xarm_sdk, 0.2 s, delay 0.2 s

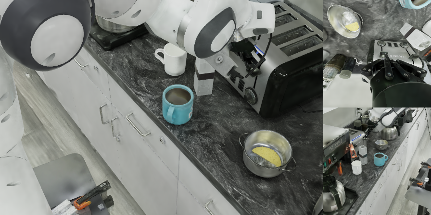R 632 143 180, 44 6 -90, -12 99 1, 0. Camera 79 -459 888, 30 60 -74, 89 -45 0
arm.set_servo_cartesian([632.3, 142.5, 180.2, 179.6, 26.3, -173.4])
arm.set_gripper_position(0)

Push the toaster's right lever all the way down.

arm.set_servo_cartesian([640.7, 141.2, 183.9, 179.9, 27.0, -173.7])
arm.set_gripper_position(4)
